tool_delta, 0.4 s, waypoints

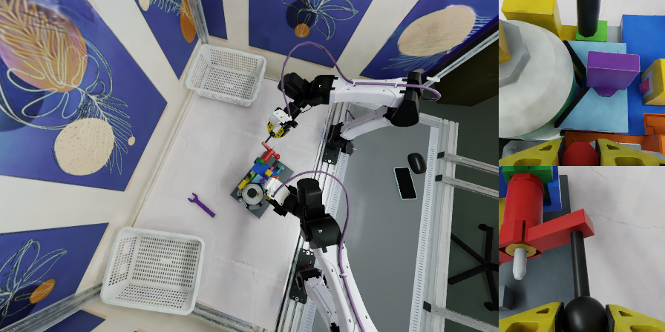R 91 676 293, -58 59 -56, -70 -2 71, 21. L 73 655 58, -56 72 41, 57 -3 82, 17. Camera 847, -1 97 23, 100 1 0

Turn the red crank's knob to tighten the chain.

R456483529500498500479 L500500500500500500483
